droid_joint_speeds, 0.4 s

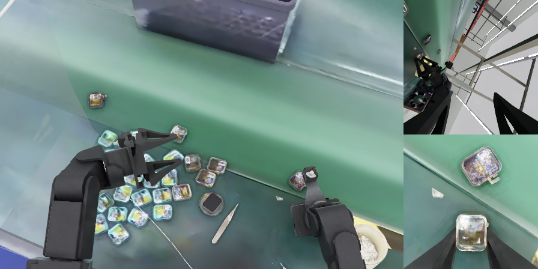R joints -37 7 36 -60 -25 7 63, 556 -59 13, 36 23 -91, 55 -84 0, 36. L joints 20 -14 17 85 112 49 -61, 512 238 184, 63 -78 -2, 43 32 84, 56. Camera 108 7 1054, 46 19 -87, 39 -92 0

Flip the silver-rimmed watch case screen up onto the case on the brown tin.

[0.00, 0.02, -0.03, -0.13, -0.02, 0.00, 0.09, 0.75, 0.00, 0.00, 0.00, 0.00, 0.00, 0.00, 0.00, 0.20]
